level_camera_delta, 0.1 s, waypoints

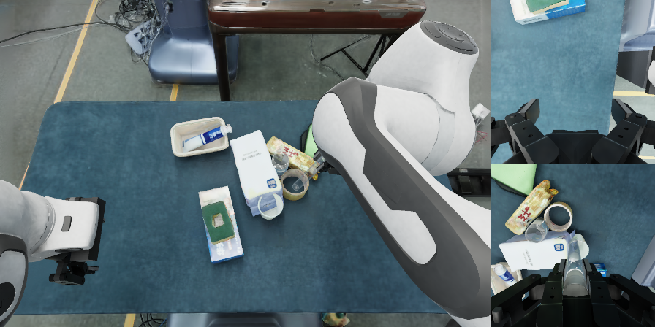R 163 553 244, -20 98 -4, 21 0 -98, 19. L -300 559 70, 2 100 0, 6 0 -100, 85. Camera 874, -1 92 40, 100 1 0

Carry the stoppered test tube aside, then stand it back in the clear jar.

R483505563499500500481
